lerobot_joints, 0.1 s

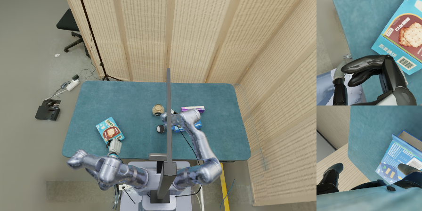R joints 122 -77 -10 -88 84 39 -125, 390 -125 149, -34 -67 -66, 71 29 -65, 98, tips 2 76 131, -8 162 133, -17 81 89, -32 82 77, -48 77 69. L joints -19 -92 22 -116 63 108 94, 224 332 72, 11 33 -94, 95 -31 0, 97, tips 15 71 135, 25 159 140, 39 80 103, 47 80 80, 66 76 77. Camera -175 29 1318, 52 -1 -85, 2 -100 3
{"right_j1.pos": 121.5, "right_j2.pos": -77.4, "right_j3.pos": -9.5, "right_j4.pos": -87.5, "right_j5.pos": 84.1, "right_j6.pos": 38.6, "right_j7.pos": -125.0, "right_grip.pos": 94, "right_thumb_x.pos": 1.6, "right_thumb_y.pos": 76.3, "right_thumb_z.pos": 130.7, "right_index_x.pos": -8.2, "right_index_y.pos": 161.9, "right_index_z.pos": 133.3, "right_middle_x.pos": -17.2, "right_middle_y.pos": 80.8, "right_middle_z.pos": 89.1, "right_ring_x.pos": -32.4, "right_ring_y.pos": 81.7, "right_ring_z.pos": 77.1, "right_little_x.pos": -48.4, "right_little_y.pos": 76.5, "right_little_z.pos": 69.2, "left_j1.pos": -19.2, "left_j2.pos": -92.5, "left_j3.pos": 22.5, "left_j4.pos": -115.7, "left_j5.pos": 63.4, "left_j6.pos": 108.0, "left_j7.pos": 93.8, "left_grip.pos": 94, "left_thumb_x.pos": 15.0, "left_thumb_y.pos": 71.5, "left_thumb_z.pos": 135.2, "left_index_x.pos": 25.4, "left_index_y.pos": 158.6, "left_index_z.pos": 139.7, "left_middle_x.pos": 39.1, "left_middle_y.pos": 79.5, "left_middle_z.pos": 103.0, "left_ring_x.pos": 47.3, "left_ring_y.pos": 79.5, "left_ring_z.pos": 79.8, "left_little_x.pos": 66.4, "left_little_y.pos": 75.7, "left_little_z.pos": 77.0}

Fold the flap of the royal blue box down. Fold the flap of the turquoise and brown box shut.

{"right_j1.pos": 122.1, "right_j2.pos": -82.4, "right_j3.pos": -8.9, "right_j4.pos": -84.5, "right_j5.pos": 83.2, "right_j6.pos": 39.6, "right_j7.pos": -122.4, "right_grip.pos": 99, "right_thumb_x.pos": 1.6, "right_thumb_y.pos": 77.0, "right_thumb_z.pos": 130.3, "right_index_x.pos": -8.3, "right_index_y.pos": 161.3, "right_index_z.pos": 133.4, "right_middle_x.pos": -17.2, "right_middle_y.pos": 80.8, "right_middle_z.pos": 89.1, "right_ring_x.pos": -32.4, "right_ring_y.pos": 81.7, "right_ring_z.pos": 77.1, "right_little_x.pos": -48.4, "right_little_y.pos": 76.5, "right_little_z.pos": 69.2, "left_j1.pos": -19.3, "left_j2.pos": -94.5, "left_j3.pos": 20.9, "left_j4.pos": -108.9, "left_j5.pos": 60.8, "left_j6.pos": 104.6, "left_j7.pos": 89.7, "left_grip.pos": 100, "left_thumb_x.pos": 15.0, "left_thumb_y.pos": 72.0, "left_thumb_z.pos": 134.9, "left_index_x.pos": 25.5, "left_index_y.pos": 158.3, "left_index_z.pos": 139.8, "left_middle_x.pos": 39.1, "left_middle_y.pos": 79.5, "left_middle_z.pos": 103.0, "left_ring_x.pos": 47.3, "left_ring_y.pos": 79.5, "left_ring_z.pos": 79.8, "left_little_x.pos": 66.4, "left_little_y.pos": 75.7, "left_little_z.pos": 77.0}
